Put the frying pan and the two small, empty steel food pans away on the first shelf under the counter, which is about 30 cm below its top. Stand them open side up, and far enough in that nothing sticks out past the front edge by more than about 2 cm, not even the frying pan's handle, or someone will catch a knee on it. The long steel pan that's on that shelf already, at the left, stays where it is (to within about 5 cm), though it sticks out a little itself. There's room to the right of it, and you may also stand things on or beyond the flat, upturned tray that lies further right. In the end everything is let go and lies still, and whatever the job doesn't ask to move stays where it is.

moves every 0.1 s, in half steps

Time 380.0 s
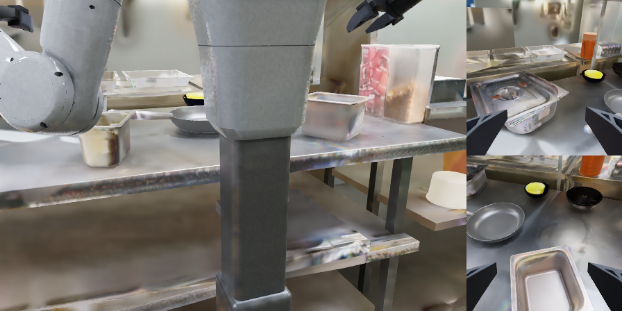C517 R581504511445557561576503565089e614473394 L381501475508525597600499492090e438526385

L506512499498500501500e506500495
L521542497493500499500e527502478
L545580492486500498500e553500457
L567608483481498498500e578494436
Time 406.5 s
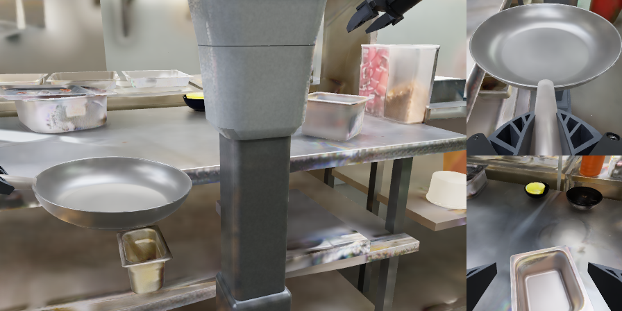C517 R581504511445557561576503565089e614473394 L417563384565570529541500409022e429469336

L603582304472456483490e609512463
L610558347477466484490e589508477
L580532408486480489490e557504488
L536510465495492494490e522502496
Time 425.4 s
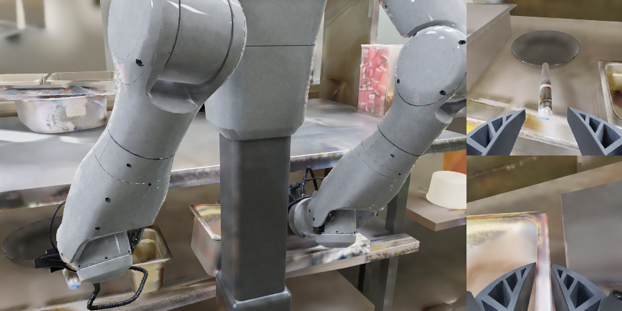C517 R515616464452543576588528539013e575517394 L421609421454554571584501554053e485505353

hold
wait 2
R484512526501496493490e493514519
R450534584503486479490e479542559
R429538639509480467490e467560593
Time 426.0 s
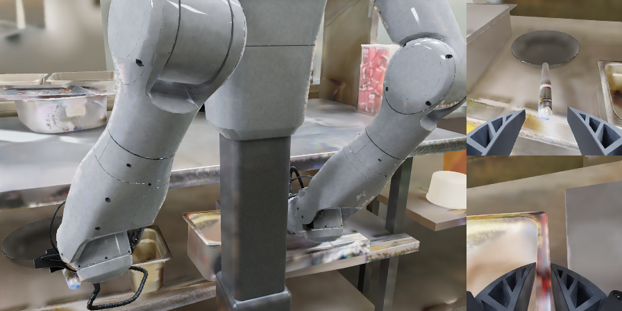C517 R509621474453549574588517545013e573521399 L421609421454554571584501554053e485505353

R446518628513486472490e471546583
R475502559507494488490e488520539
R495504504
R502504495
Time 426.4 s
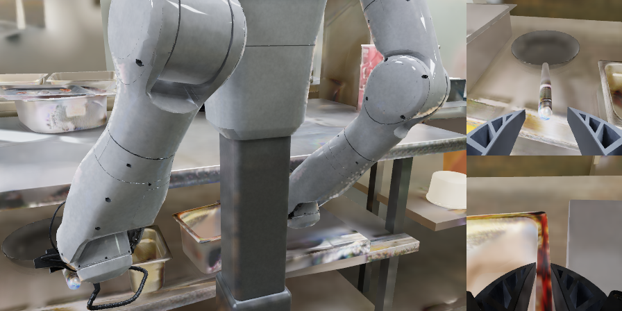C517 R504622486454549574587507550013e570526409 L421609421454554571584501554053e485505353

R503502496
R501502497
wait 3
R502504499
R502506499
R501506502
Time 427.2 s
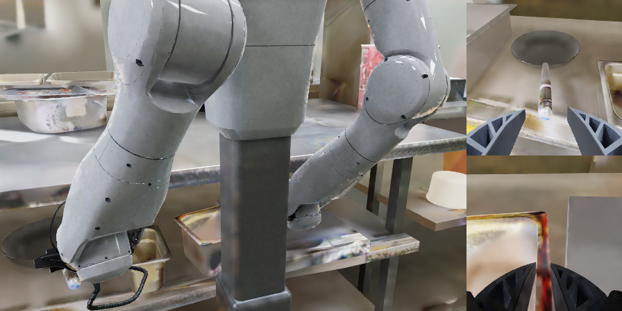C517 R504624485454550573587507550013e570526409 L421609421454554571584501554053e485505353

R497504504
R495504503
R495502503
R495502503
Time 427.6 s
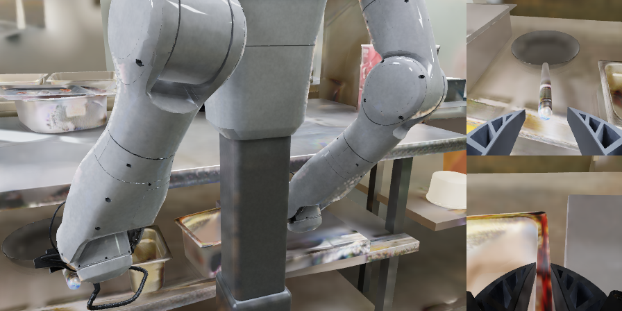C517 R505625485454550573587507549013e569526410 L421609421454554571584501554053e485505353

R495504503
R495504503
R495502503
R495502503
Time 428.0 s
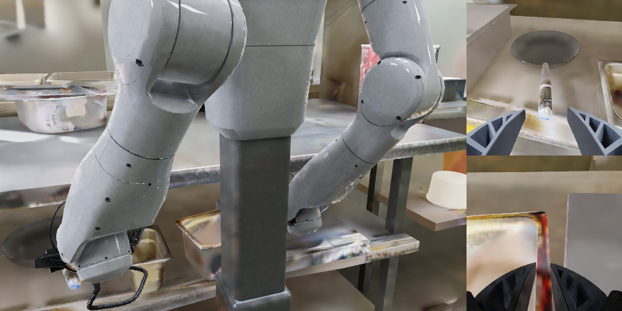C517 R505626485454550573587507549013e569527410 L421609421454554571584501554053e485505353

R493502503
R494502505
R495504503
R496504502
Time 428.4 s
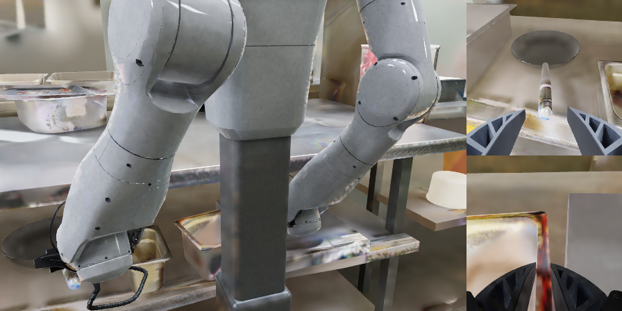C517 R504627486454549574587507550013e568527411 L421609421454554571584501554053e485505353

R496506502
R500500500
R500500500
hold
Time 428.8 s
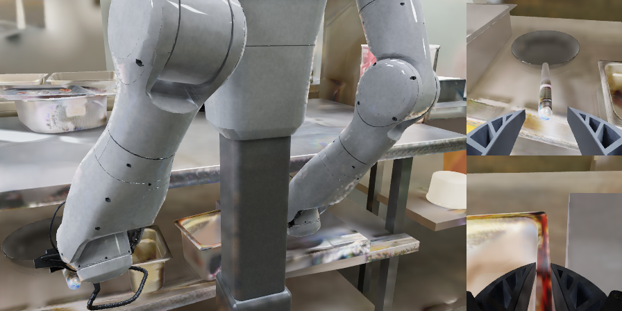C517 R504627486454549574587507550013e568527411 L421609421454554571584501554053e485505353

hold
hold
R500502500500500500528
R500502500500500500528
R501500502500500500521
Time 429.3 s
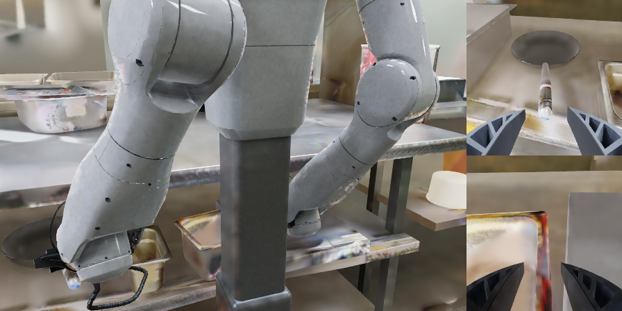C517 R504627486454549574587507550038e568527411 L421609421454554571584501554053e485505353

hold
hold
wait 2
R511488481
R521474465
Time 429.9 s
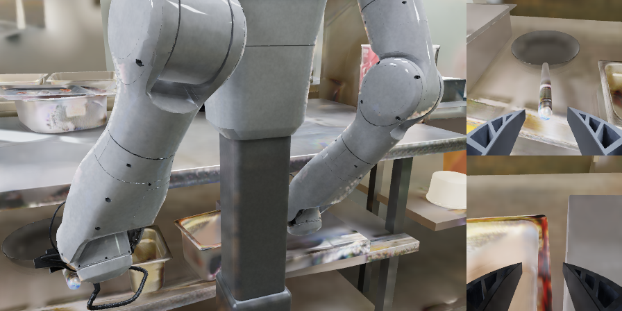C517 R505625484454549574587507549040e570526409 L421609421454554571584501554053e485505353

R538464442
R543454433
R547452426
R545450427
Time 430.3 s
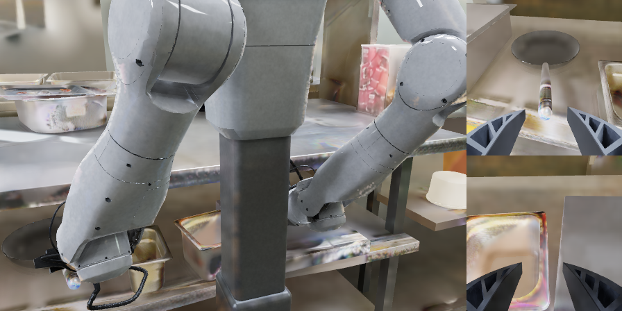C517 R514616471454549574587507549040e580517398 L421609421454554571584501554053e485505353

R545450432
R542452435
R533464449
R524474462
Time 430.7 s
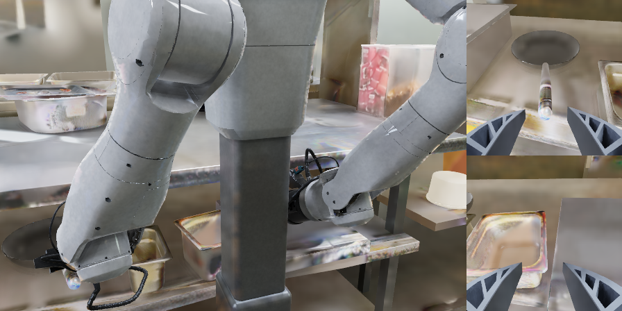C517 R520608460454549574587507550040e587508391 L421609421454554571584501554053e485505353

R513486481
R505496493
hold
hold
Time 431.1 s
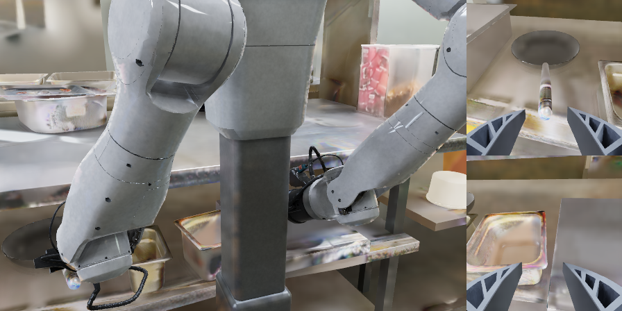C517 R522606458454549574587507550040e589506389 L421609421454554571584501554053e485505353

hold
hold
hold
hold
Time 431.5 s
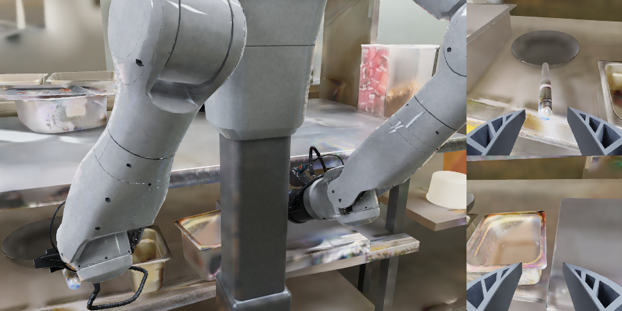C517 R522606458454549574587507550040e589506389 L421609421454554571584501554053e485505353

hold
hold
hold
hold
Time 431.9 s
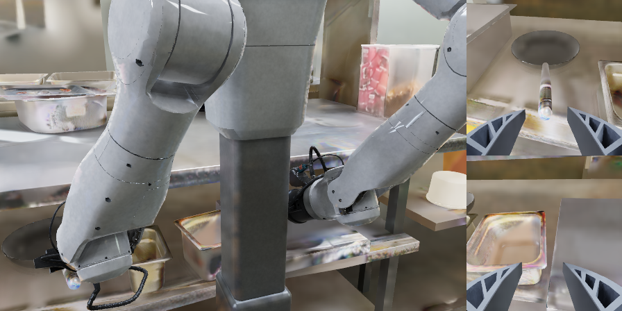C517 R522606458454549574587507550040e589506389 L421609421454554571584501554053e485505353

hold
hold
hold
hold
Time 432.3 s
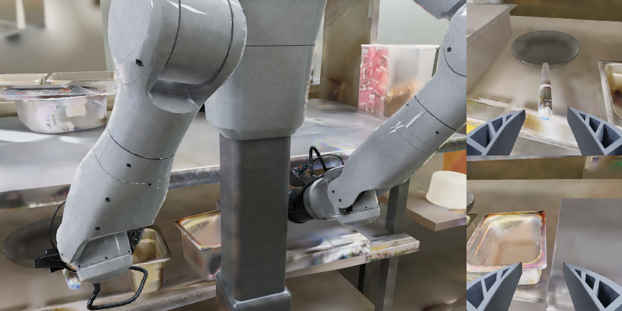C517 R522606458454549574587507550040e589506389 L421609421454554571584501554053e485505353

done
